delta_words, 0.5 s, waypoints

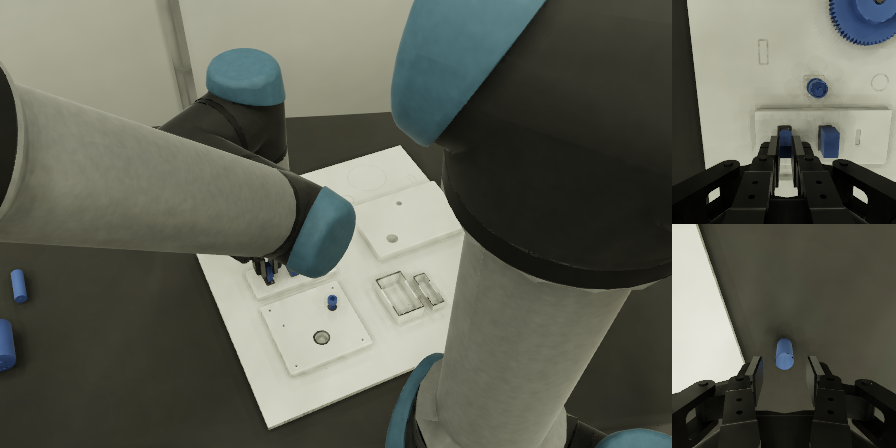R 311 620 535, 0 100 0, 99 0 17, 34. L -87 649 547, 0 100 0, 91 0 42, 9. Camera 700, 1 72 69, 100 -1 0

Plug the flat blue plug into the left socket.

R down 1 near 1 tipaway 0 open 1 L left 1 down 3 near 2 tipaway 0 close 9
